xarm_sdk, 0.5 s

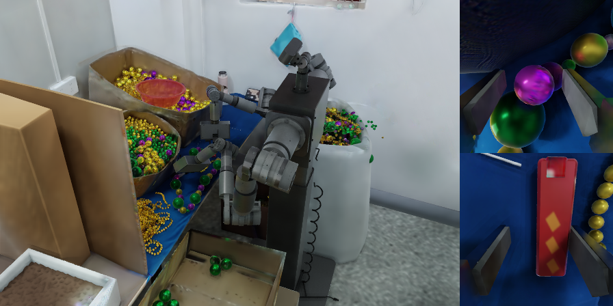R 461 -226 14, -6 13 -99, 91 41 0, 43. L 523 82 51, 70 7 -71, -36 -83 -43, 43. Camera -299 1453 1258, 31 -76 -56, -93 -38 0
right.set_servo_cartesian([461.3, -226.1, 14.0, -179.9, -8.1, 114.1])
right.set_gripper_position(459)
left.set_servo_cartesian([522.5, 82.4, 50.9, -148.7, -33.7, -42.3])
left.set_gripper_position(460)

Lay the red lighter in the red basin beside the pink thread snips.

right.set_servo_cartesian([458.4, -221.6, 13.9, -179.9, -8.0, 114.0])
right.set_gripper_position(294)
left.set_servo_cartesian([522.5, 81.5, 51.3, -148.8, -33.8, -42.4])
left.set_gripper_position(299)
